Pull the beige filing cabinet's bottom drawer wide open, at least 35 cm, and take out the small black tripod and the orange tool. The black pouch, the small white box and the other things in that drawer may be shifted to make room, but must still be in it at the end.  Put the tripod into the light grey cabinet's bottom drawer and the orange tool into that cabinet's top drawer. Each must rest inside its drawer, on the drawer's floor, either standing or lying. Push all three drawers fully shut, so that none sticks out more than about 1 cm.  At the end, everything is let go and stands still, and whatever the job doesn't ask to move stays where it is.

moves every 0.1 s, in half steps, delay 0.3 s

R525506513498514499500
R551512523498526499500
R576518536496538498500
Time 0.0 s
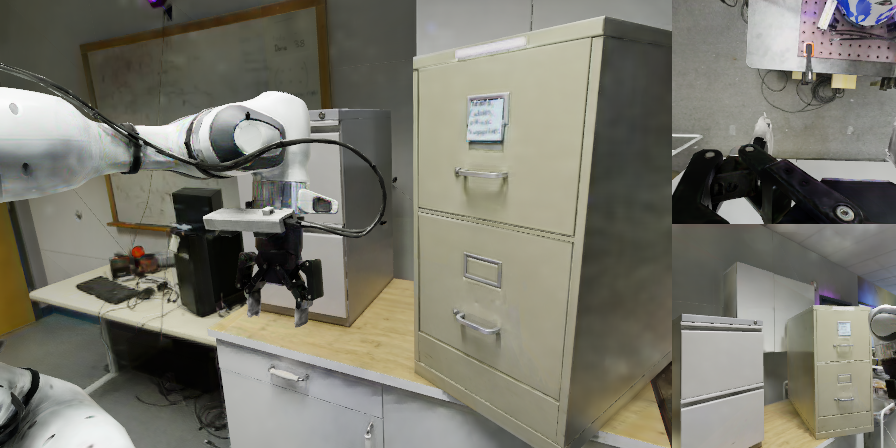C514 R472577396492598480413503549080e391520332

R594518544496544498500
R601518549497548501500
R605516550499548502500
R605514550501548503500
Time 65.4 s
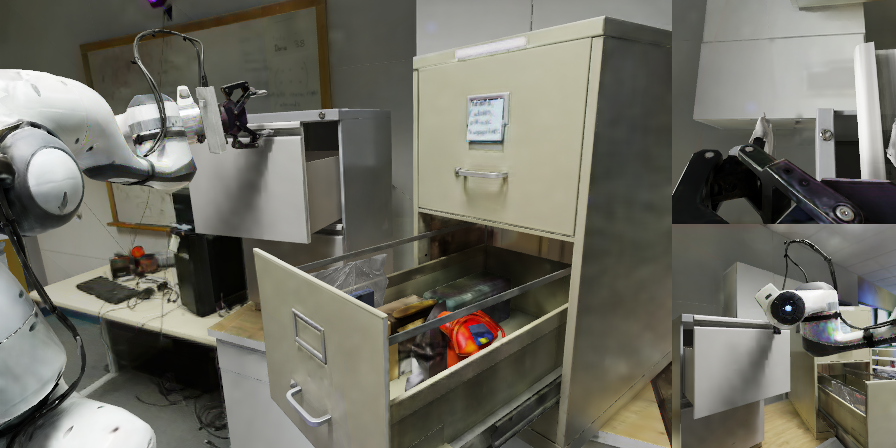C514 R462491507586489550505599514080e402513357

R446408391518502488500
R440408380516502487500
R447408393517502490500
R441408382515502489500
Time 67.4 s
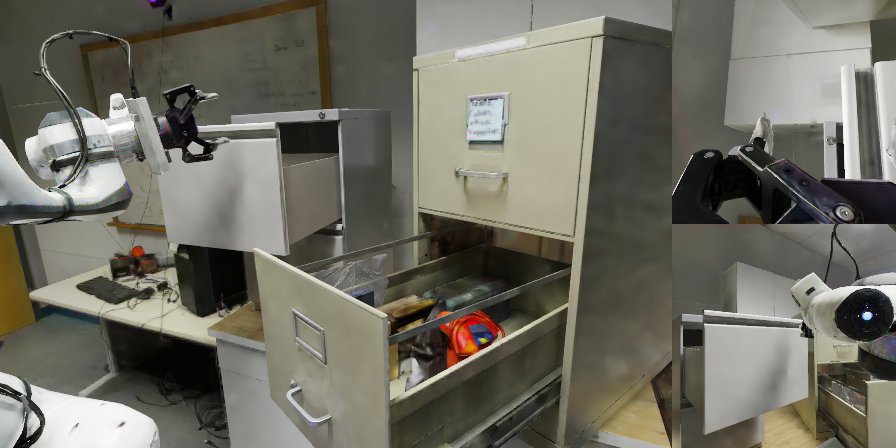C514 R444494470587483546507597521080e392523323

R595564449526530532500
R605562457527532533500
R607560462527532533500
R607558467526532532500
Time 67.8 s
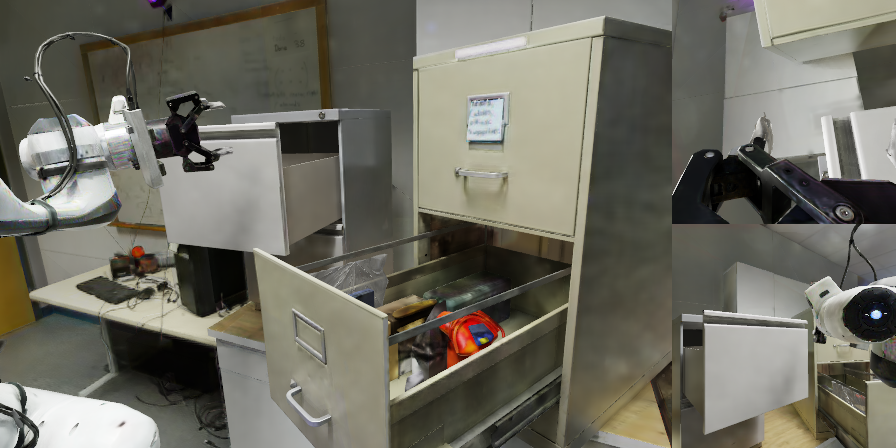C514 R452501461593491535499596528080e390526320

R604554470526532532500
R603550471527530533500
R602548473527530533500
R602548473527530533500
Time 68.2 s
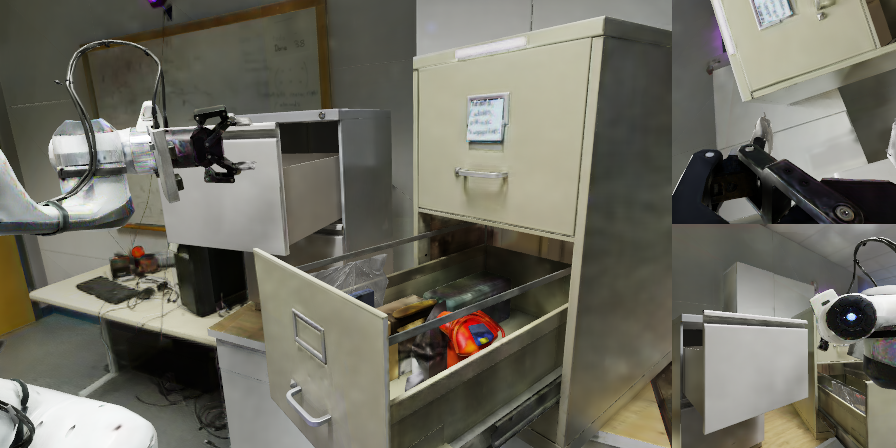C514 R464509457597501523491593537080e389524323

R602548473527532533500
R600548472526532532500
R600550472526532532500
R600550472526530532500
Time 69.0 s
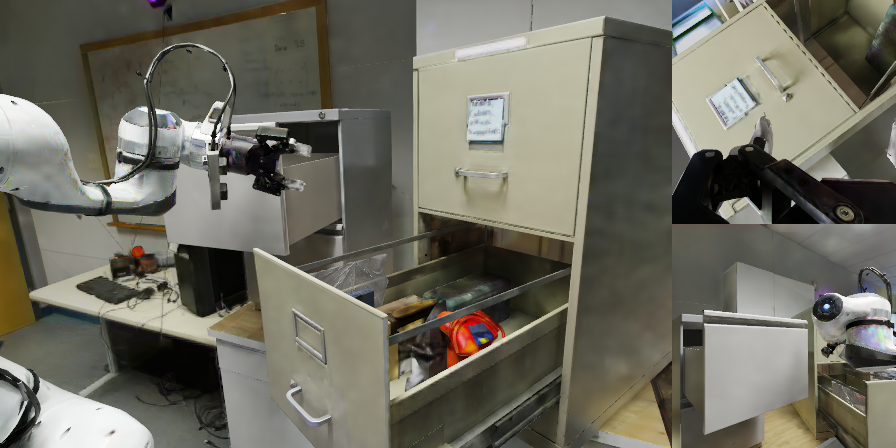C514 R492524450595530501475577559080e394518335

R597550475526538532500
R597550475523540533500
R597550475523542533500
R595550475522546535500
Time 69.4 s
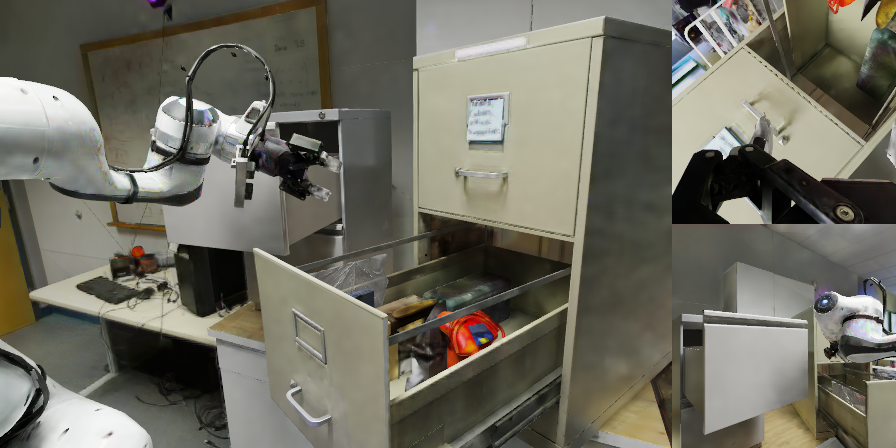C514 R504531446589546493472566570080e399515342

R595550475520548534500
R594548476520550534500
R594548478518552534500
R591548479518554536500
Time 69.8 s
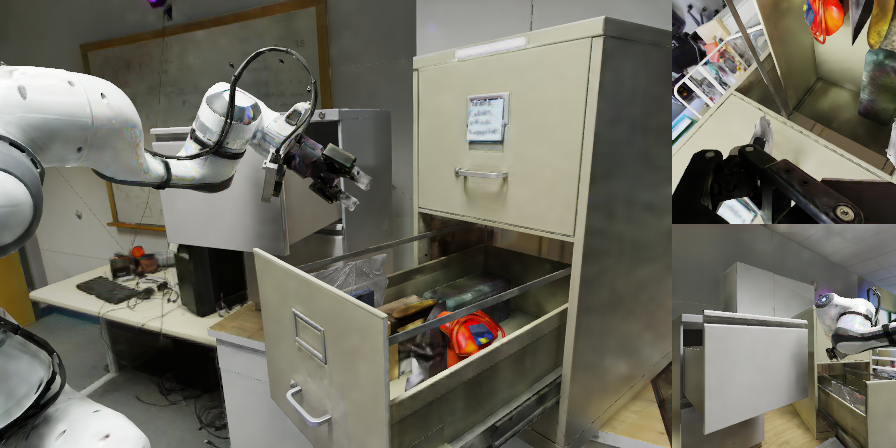C514 R517538443577561484475553581080e405513351

R588548480516554535500
R586552482517554533500
R584558481515552532500
R576566480512548529500
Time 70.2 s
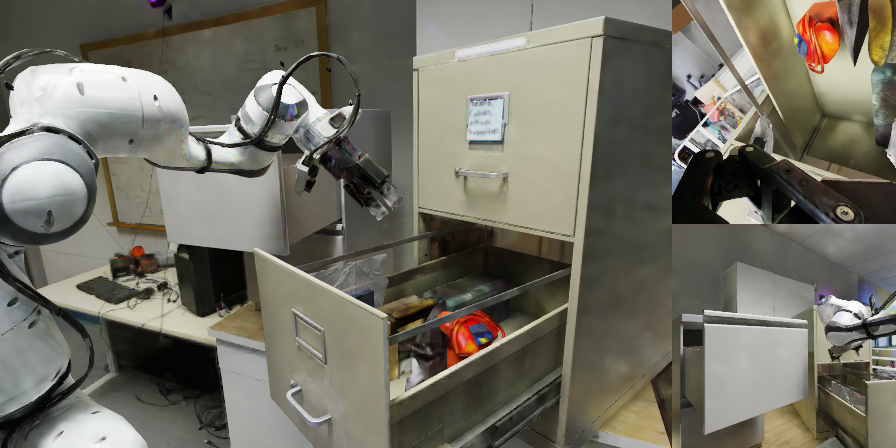C514 R528545440563574476483543588080e413513362

R569572479509544525500
R560576480508540523500
R550580480506534518500
R540582478505530515500
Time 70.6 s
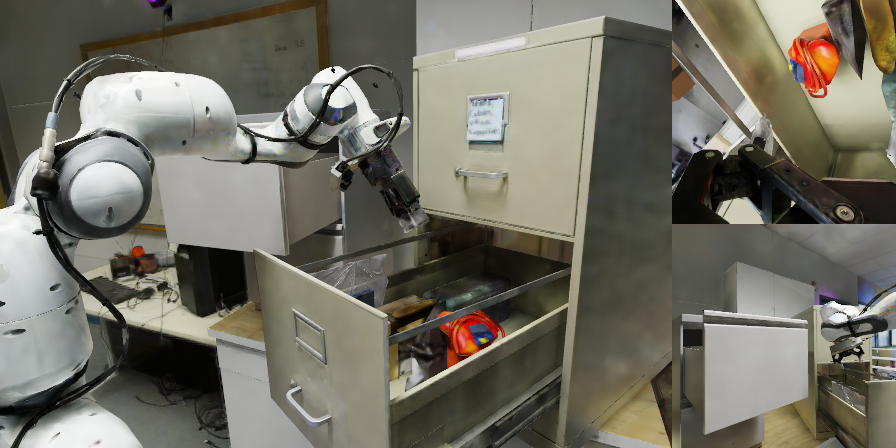C514 R539554438545585471495534594080e424515374

R531576478504526510500
R523558481503522508500
R517548485503518503500
R514542488502514501500
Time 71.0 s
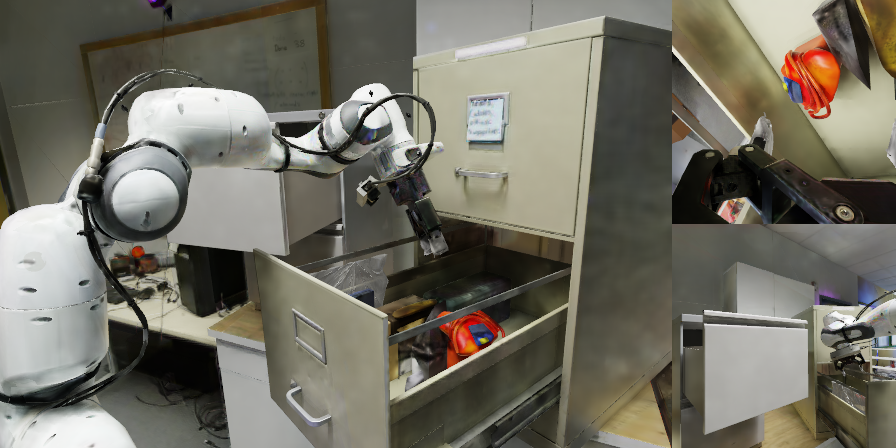C514 R547569435531590469504532595080e432519382

R512538488503512499500
R508536486503510499500
R506534485503510499500
R502532484503510499500
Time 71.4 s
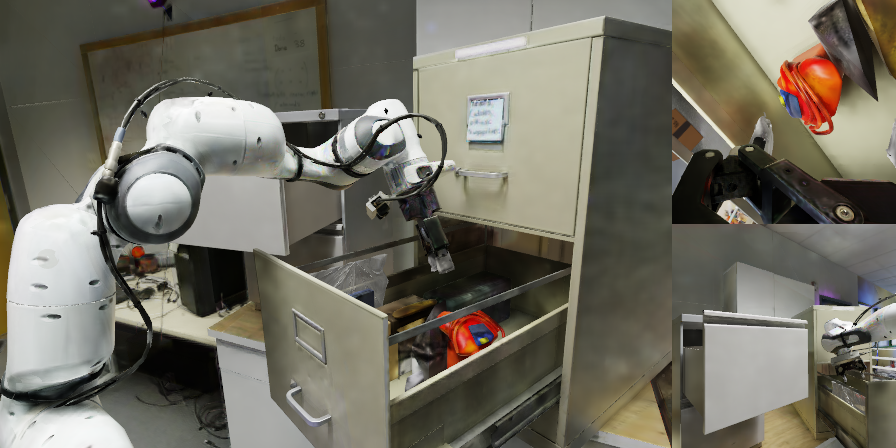C514 R549575435528590468506532595080e435520384

R501530483503510499500
R501528483503510499500
R501528483503510499500
R501524483503510499500
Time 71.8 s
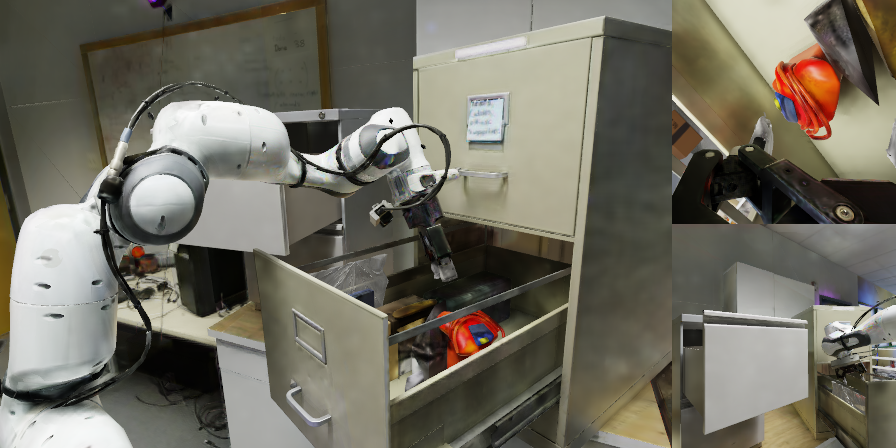C514 R550579435528591468507531595080e435521384

R500520485503510499500
R500514485503510499500
R497510486503510499500
R497510486503510499500
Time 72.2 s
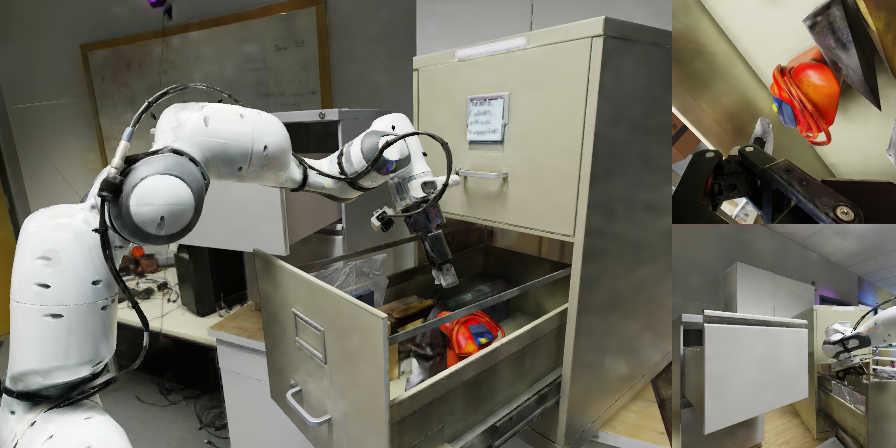C514 R551581434528591468507531595080e436521384

R497508486503510499500
R498508488500508500500
R497504492
R495500496
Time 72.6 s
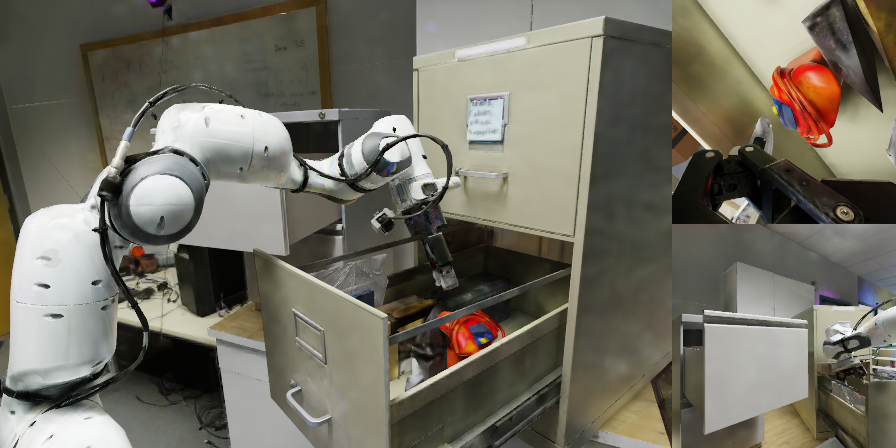C514 R551582433527591468509531595080e436521384

R496498500
R495498502
R496498500
hold
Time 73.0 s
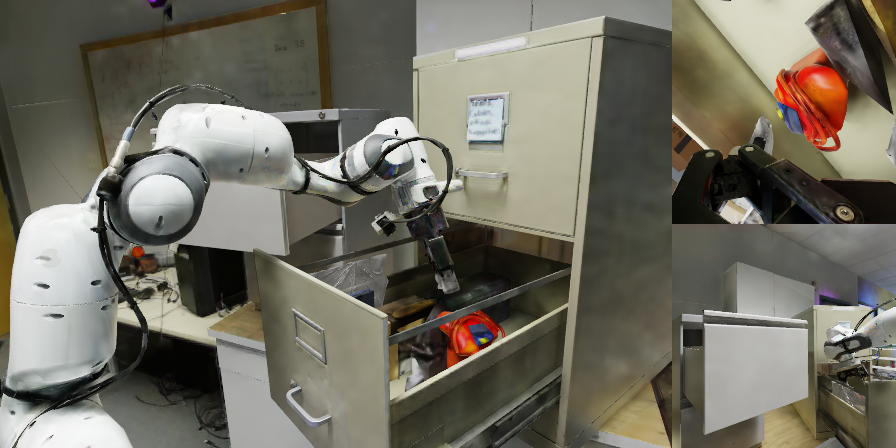C514 R551583432527591468511530595080e436521384

R497498497
R497498497
R497498497
hold
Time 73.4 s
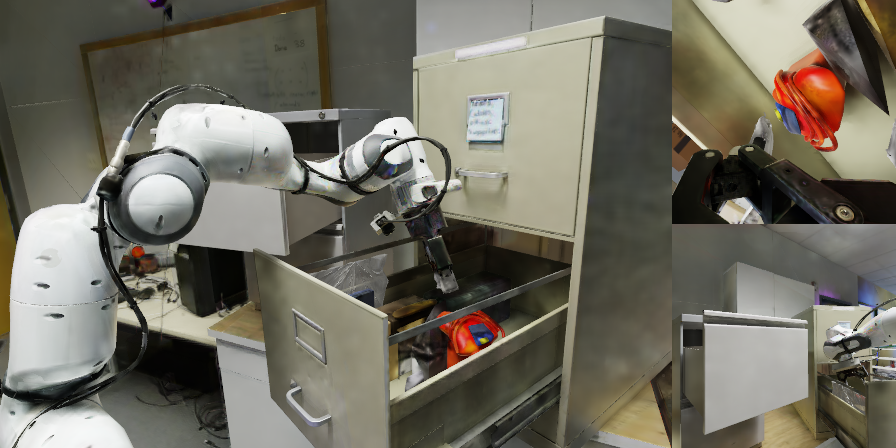C514 R551583433527591468511530595080e436521384

hold
R508524486
R517552475
R527574466
R534584466
R536586470
R535576478
R533564483
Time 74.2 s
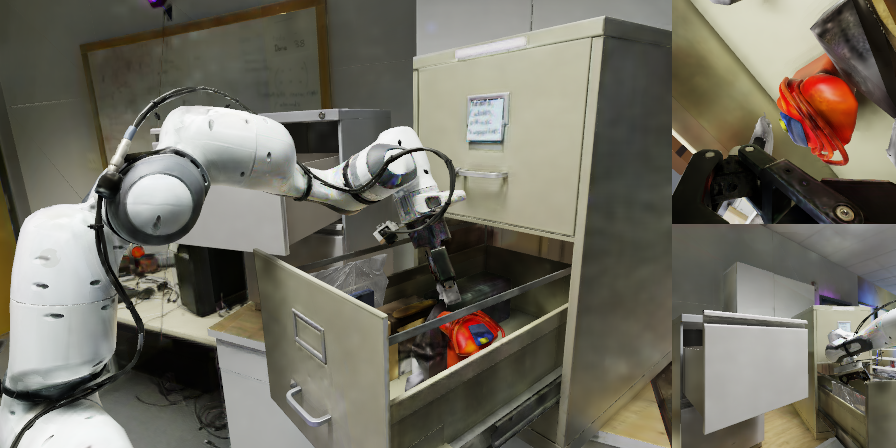C514 R552589429525591467512531594080e436521383

R526540494
R522522498
R518508503
R517502505
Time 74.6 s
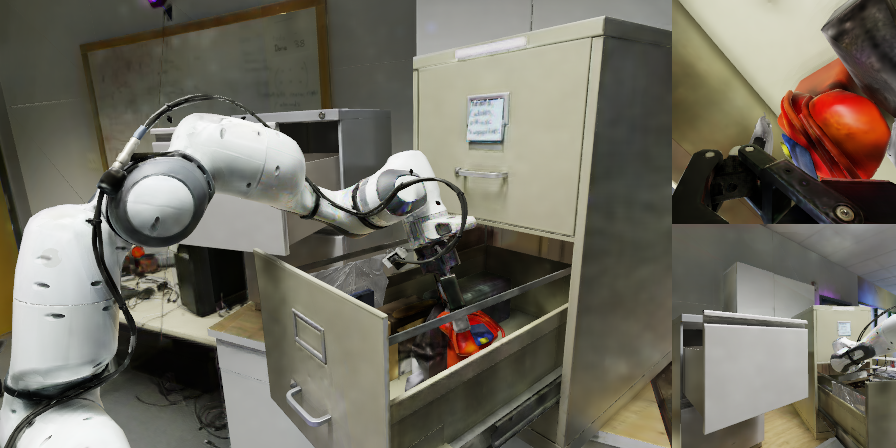C514 R555600424524591467512531594080e437521383

R517502505502498494460
R517500505502498494460
R513498499502500496460
R509496493499500497460
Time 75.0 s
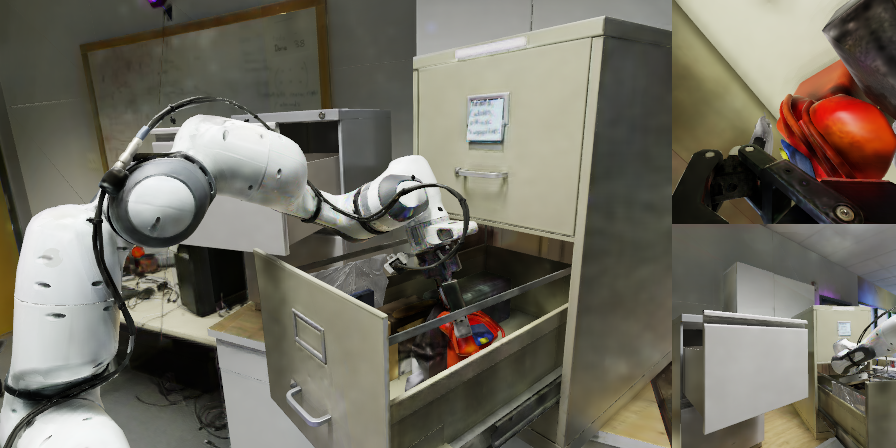C514 R555601424525591467511531594079e438521383

R508490480498500499460
R506486464498500499460
R506478450497500501460
R502478442499500502460
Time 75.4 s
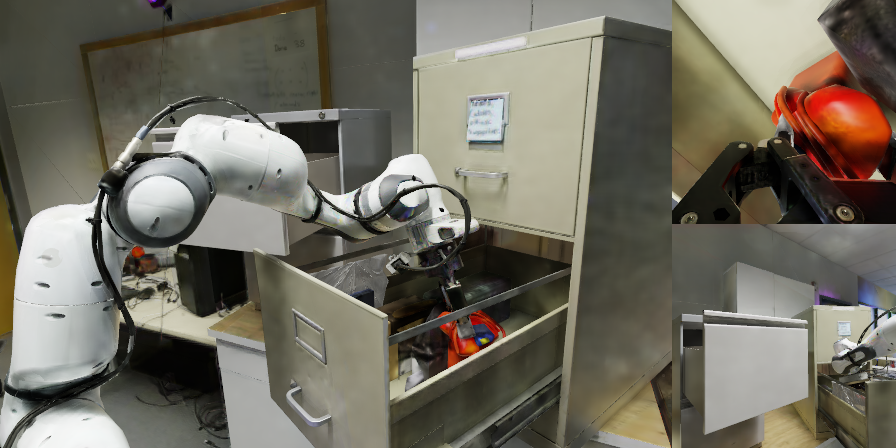C514 R556600425527591469511529595045e437521382

R499474445498498504463
R495472455498498504468
R488460476498496504473
R482448497499496502478
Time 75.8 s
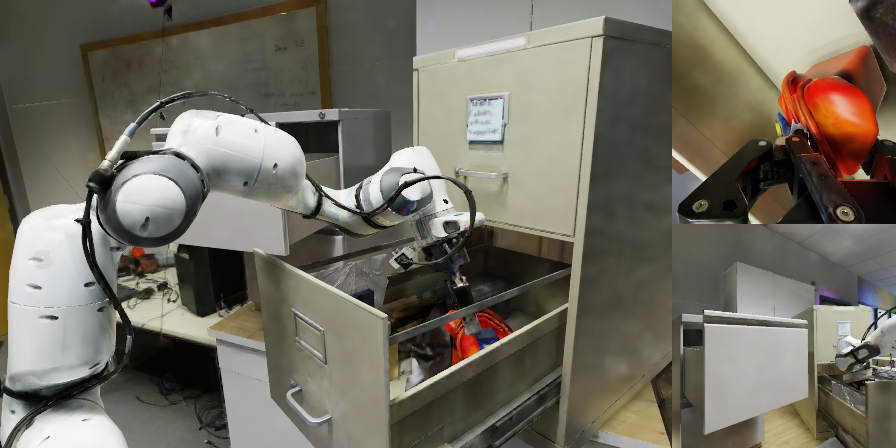C514 R558595418527591468513530595027e436520380

R469416522501496503486
R457382530501496503487
R450342536501496503487
R462360530
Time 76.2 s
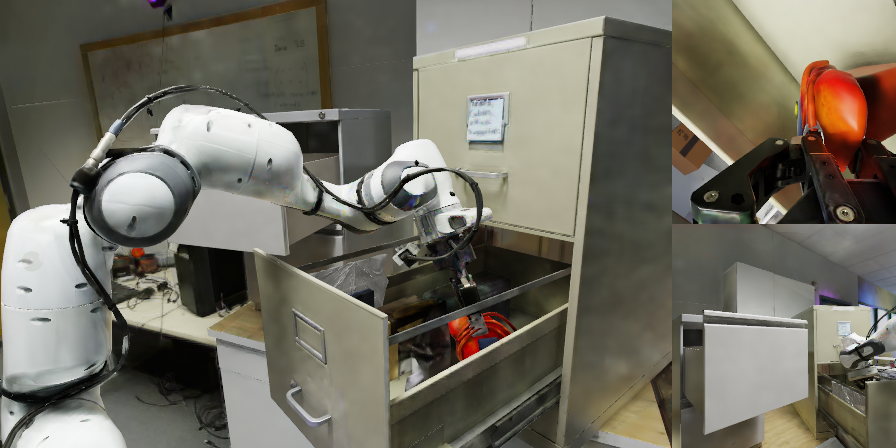C514 R558592414527591467513530594014e435519378

R462352530
R468346526
R470330524
R478362521
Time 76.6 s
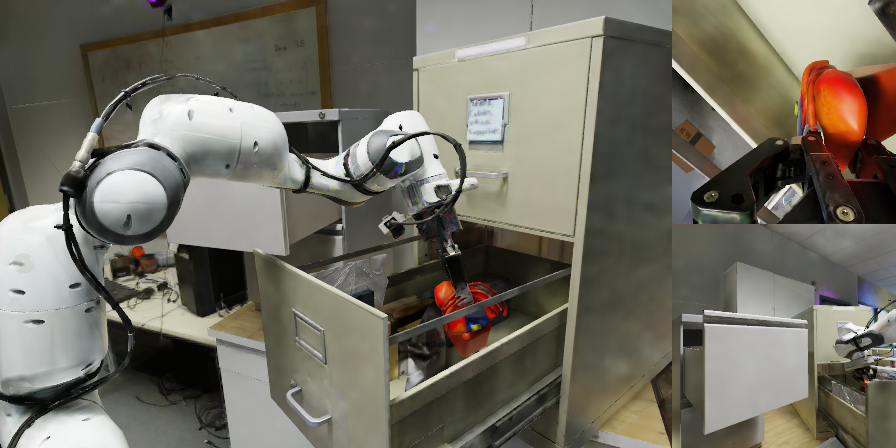C514 R552576419527591467513530594014e432518377

R488402519
R496444514
R501468509
R502476510
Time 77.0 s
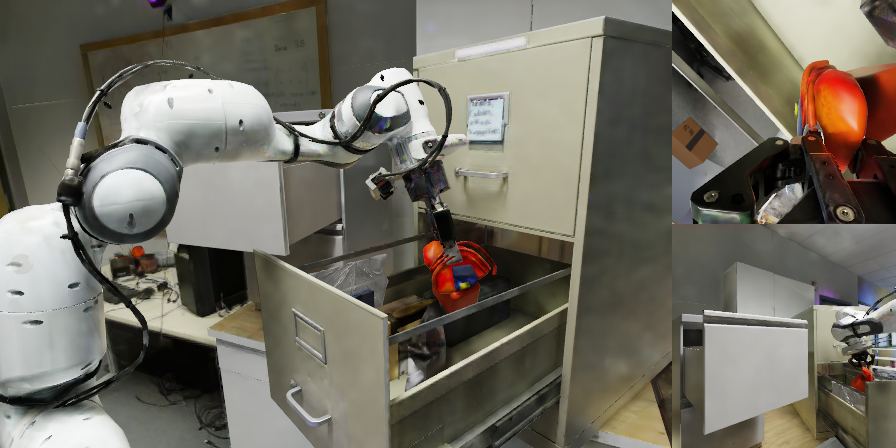C514 R548559421527591468513529595014e432518378

R501474507
R501470507
R502470505
R502474505
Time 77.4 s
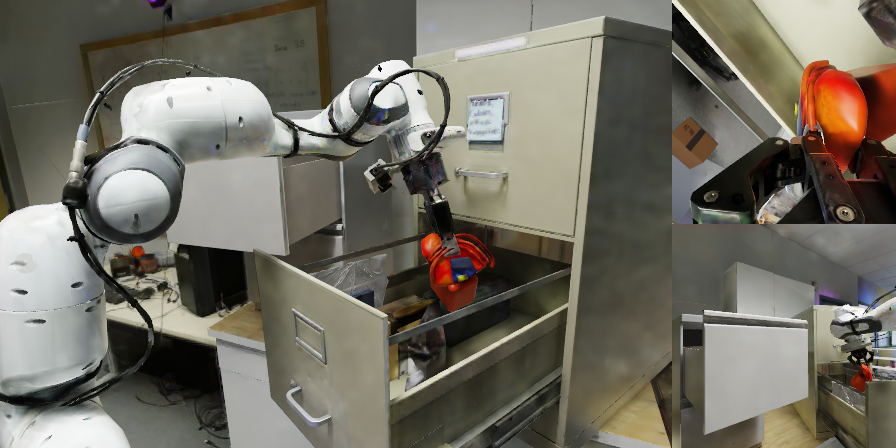C514 R548559421525591467512531594014e432518379

R501484503
R502494501
R500504500
R500506500
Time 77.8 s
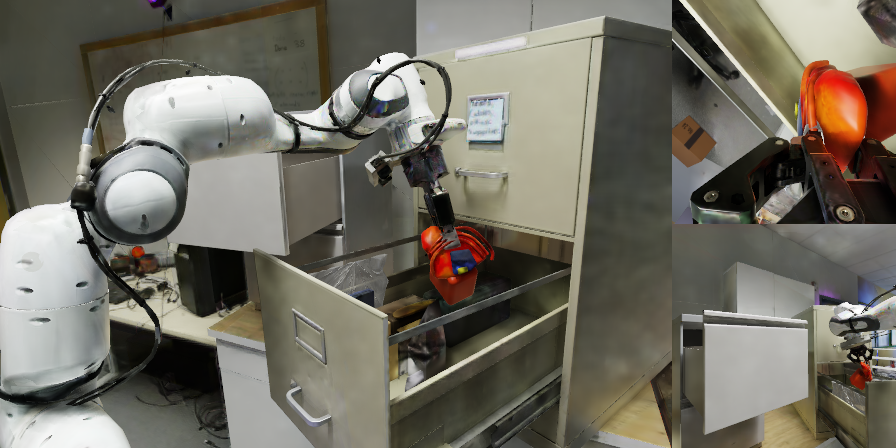C514 R548555422526591468511530595014e433519380

R501506498
R501504498
hold
hold
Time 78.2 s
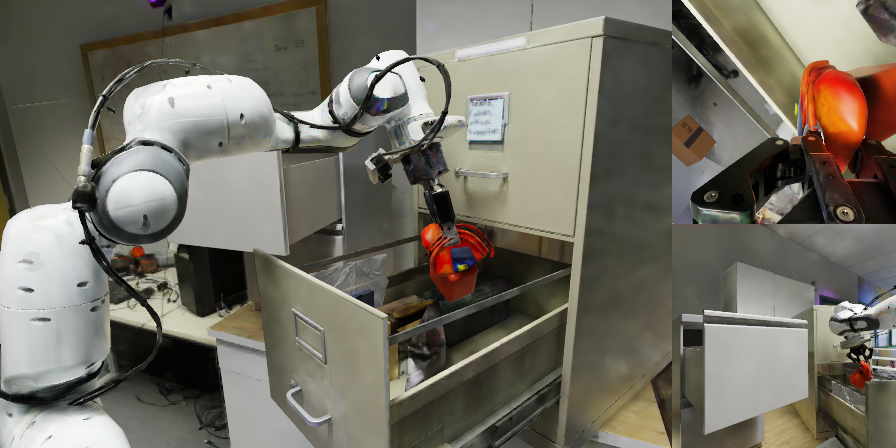C514 R548555422526591468511530595014e433519380

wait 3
R480474522502484496490
R460448544502468496490
R443424563502452494490
R433408572503444493490
R432404569503442493490
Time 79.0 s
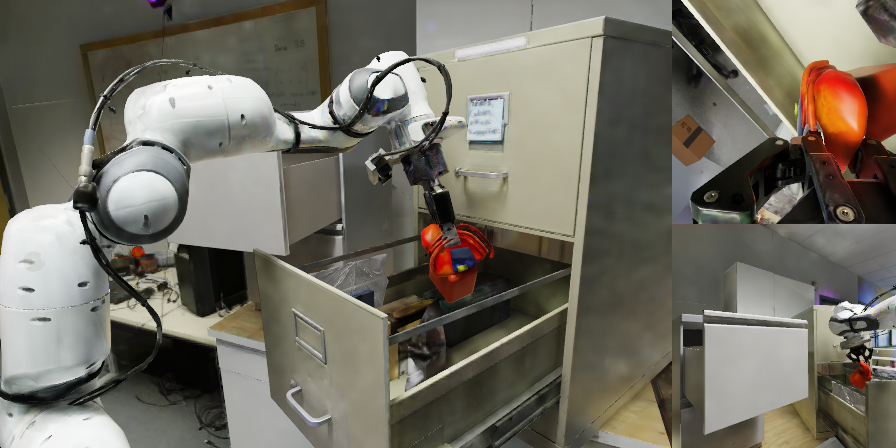C514 R547554424527591469507530595014e432518379

R436408564501442492490
R443416563499442491490
R447420565500442489490
R451422566500440489490
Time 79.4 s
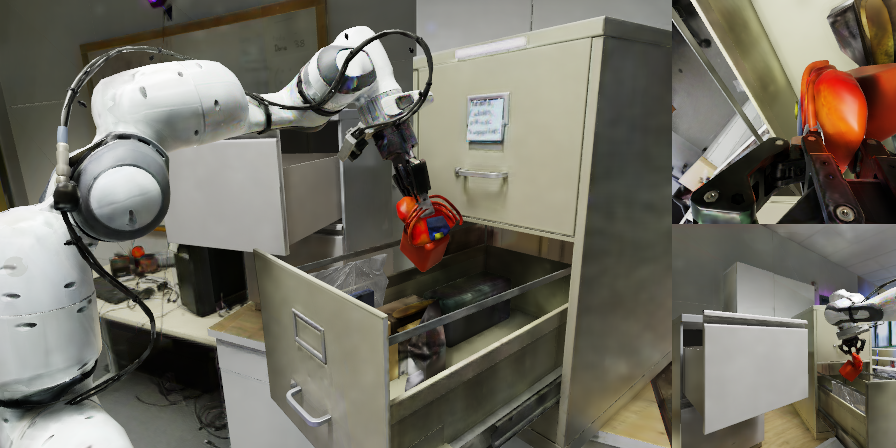C514 R536540436535591480481528594014e427516376

R453422567500440489490
R453424567503442488490
R454426568503442488490
R454428568503442488490
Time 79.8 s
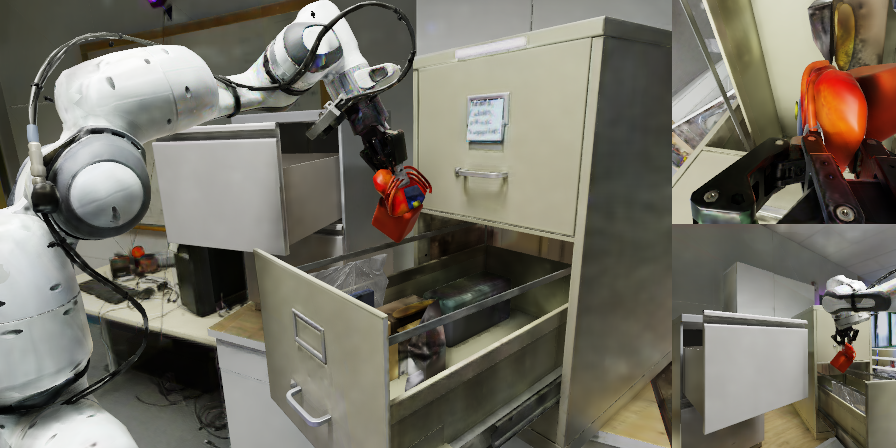C514 R527528445543590491456529585014e421514373

R455430566503442488490
R457430567504442486490
R457432567504442486490
R456432568504442486490
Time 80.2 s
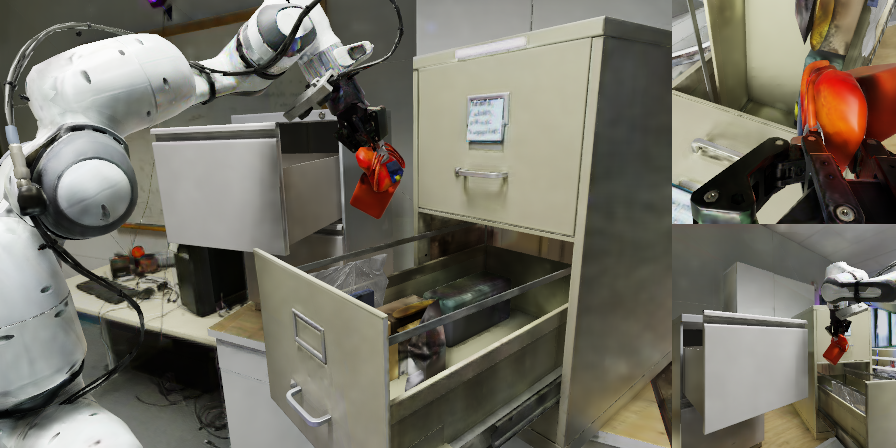C514 R519518454548588505435531569014e418514370

R456434570504442486490
R455434572504442486490
R454434574506442485490
R452436573506442485490
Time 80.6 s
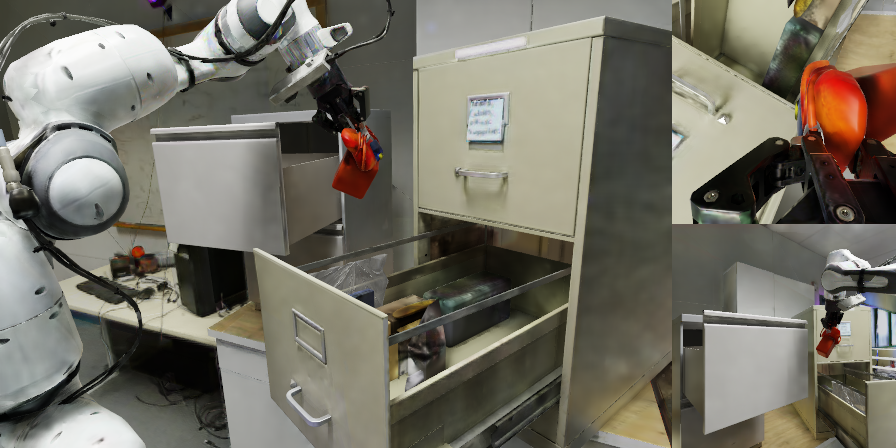C514 R511508463549585519420535548014e416513369

R452436573506442485490
R451438575507442488490
R451440575507442488490
R452442580507442488490
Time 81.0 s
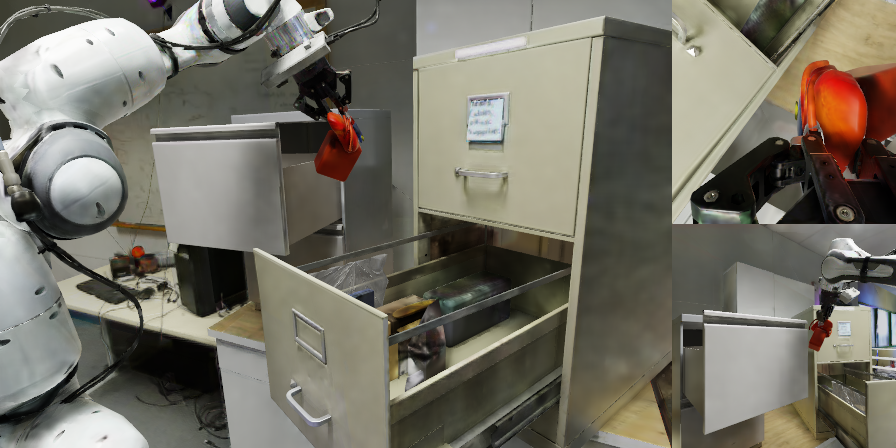C514 R503501471546583532412539527014e415513368

R456446584508444486490
R456452590508444486490
R456458594508444486490
R455464598508444486490
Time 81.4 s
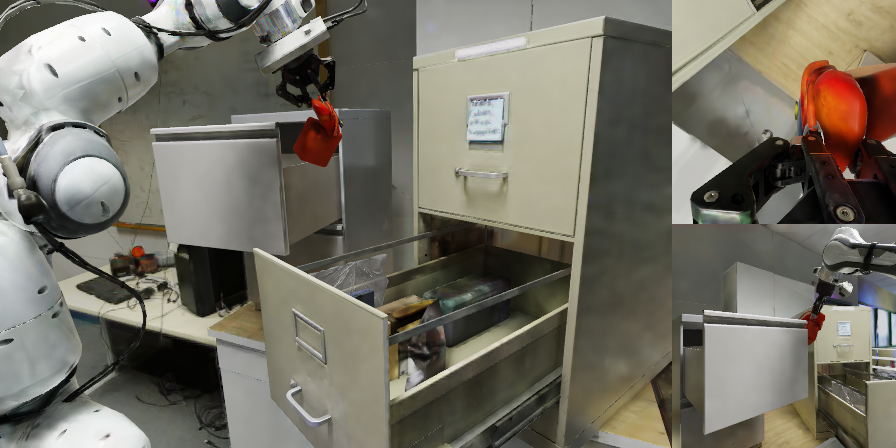C514 R492493480537580547410543498014e416513370

R455468598508444486490
R454474600509446484490
R451480601509446484490
R450490600509448484490
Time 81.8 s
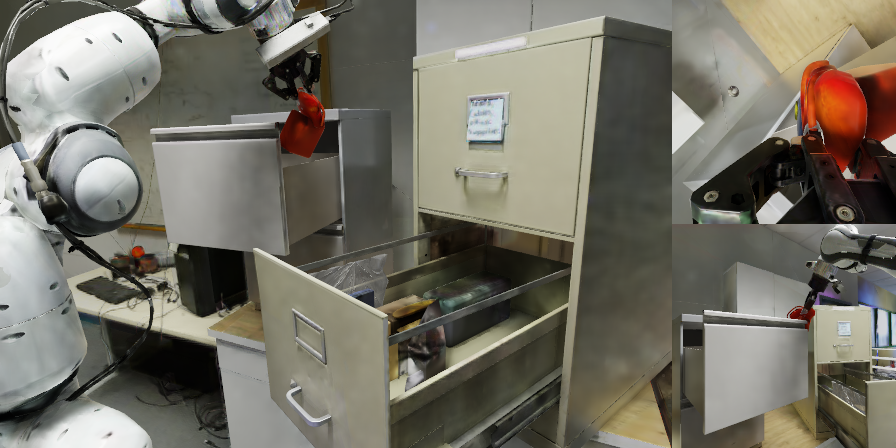C514 R482489490526578558416548473014e417514374

R448496600508448486490
R448508598506448485490
R448516593506448485490
R450530588504448486490
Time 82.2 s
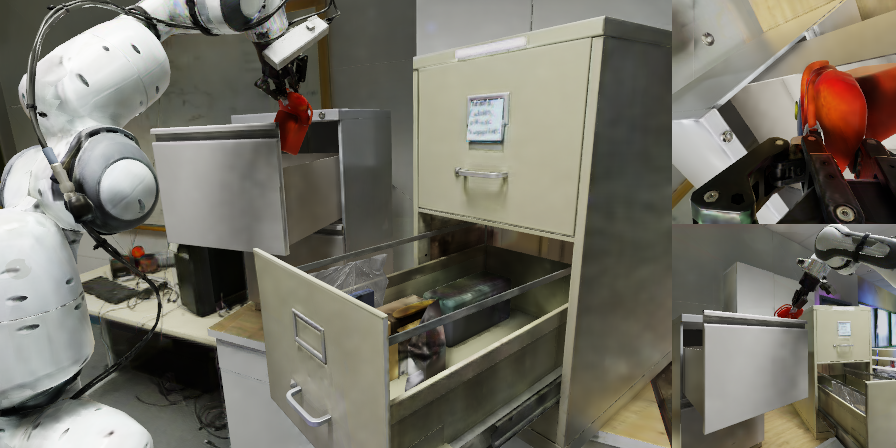C514 R473488501514576564430553452014e419515379

R450538583504448486490
R452546578501450487490
R453554571501452487490
R452560562499452487490
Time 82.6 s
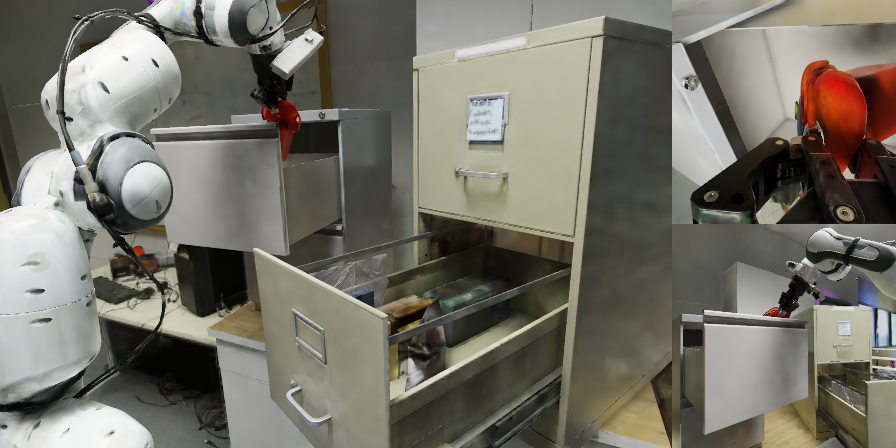C514 R464494511501576565450557434014e421517384

R450564553496450488490
R448564541496448488490
R448564532494446489490
R448560522493446491490
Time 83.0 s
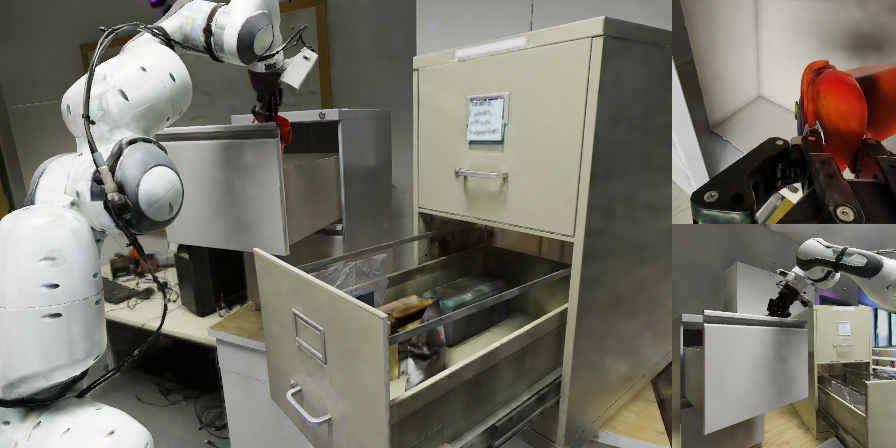C514 R458501519492578562470558424014e422519388

R450556516493446491490
R452550510493446491490
R455544509495446491490
R456540506494446493490
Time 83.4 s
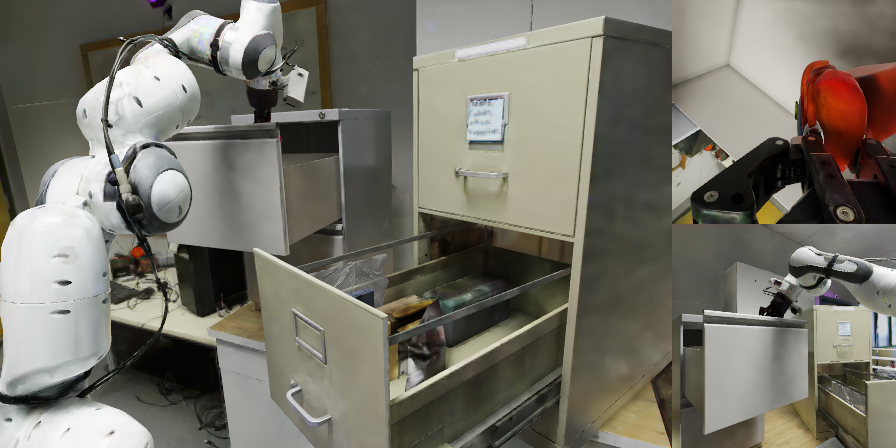C514 R449513522480582554499554416014e423520392

R459536505494446493490
R460538503494446493490
R459542505494446493490
R459552505494446493490
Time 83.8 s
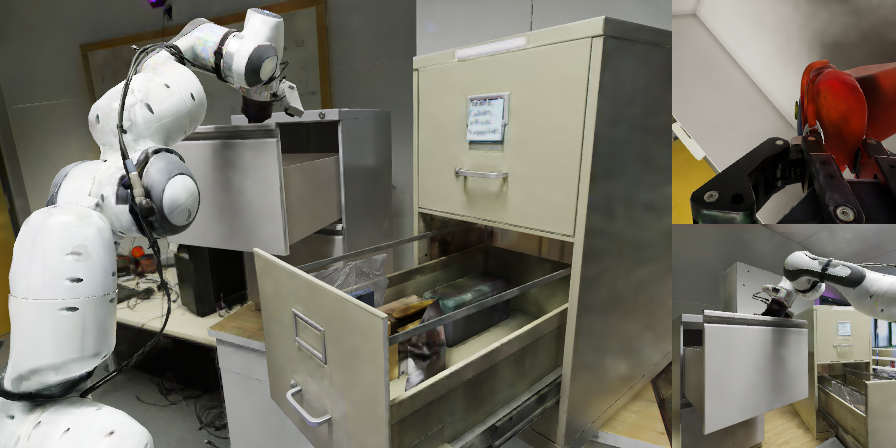C514 R442520521472586542526549417014e424523397

R460562503495446491490
R466568503495454491490
R473574502495462491490e492504508
R480568500496474494490
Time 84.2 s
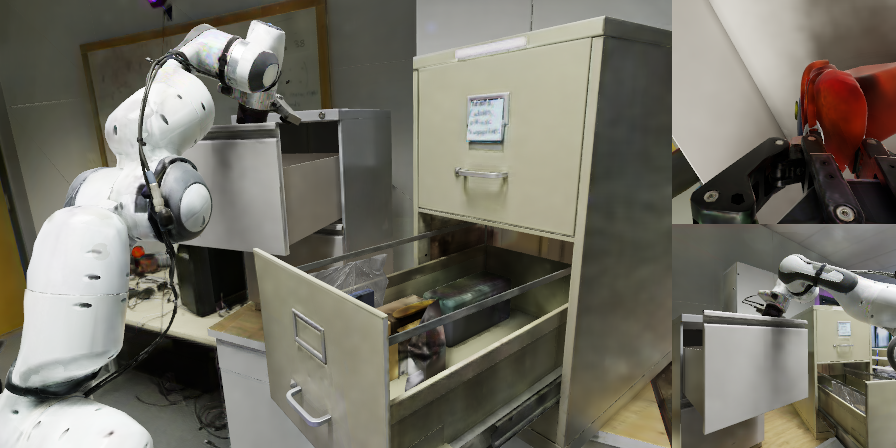C514 R436528520466589530551545426014e426526402

R486562498495484496490
R493542497497494497490
R496526498
R497514497
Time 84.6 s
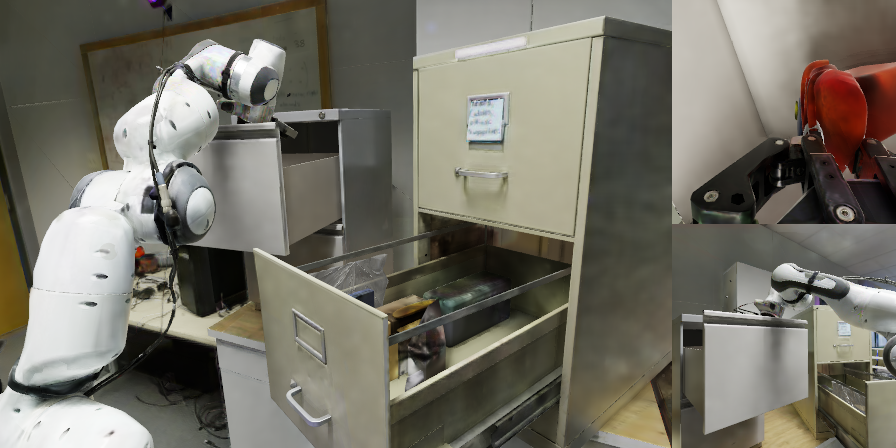C514 R433537520463590522564542435014e426527403

R499514497
R508512492501502498540
R516510487499502497540
R526512480498502499540
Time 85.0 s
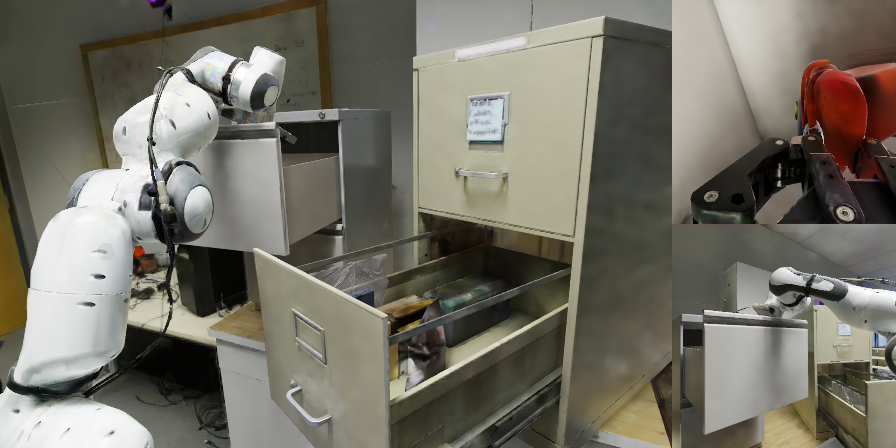C514 R432539520463591521565541436014e425526402

R532522476498502499540
R537532474496502500537
R537536474495500502530
R538520470495500502521
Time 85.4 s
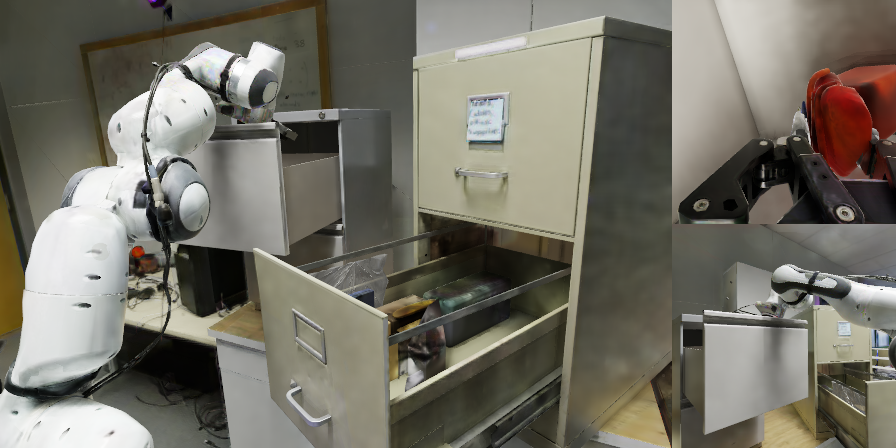C514 R435537518465591523565542437038e425525400

R539502469497500503514
R538466470498502504505
R535436473501502503500
R521446485
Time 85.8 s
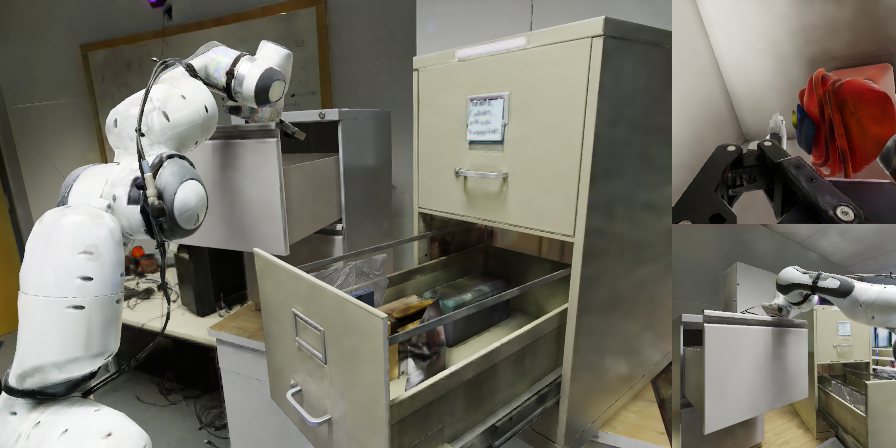C514 R440537515466591523565541436065e425524398

R511472500
R504506510495500507500
R502526516492502508500
R500530515492502508500
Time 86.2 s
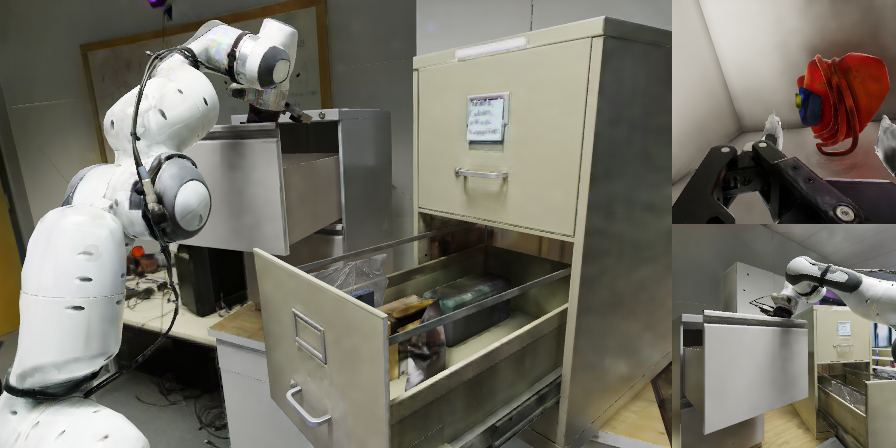C514 R446526509468591527566542438067e427524398

R499528513492502508500
R498520510493502506500
R498512506494502504500
R497504503
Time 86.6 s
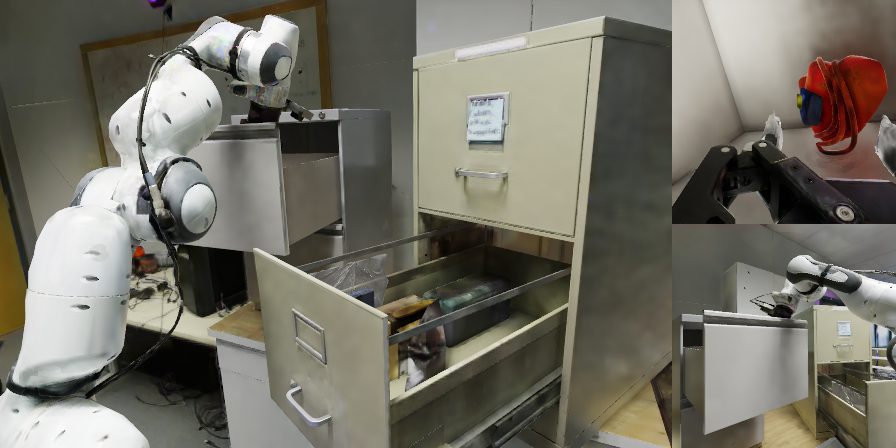C514 R446527510467591526566542438067e428525400

hold
R498496499
R499496497
hold
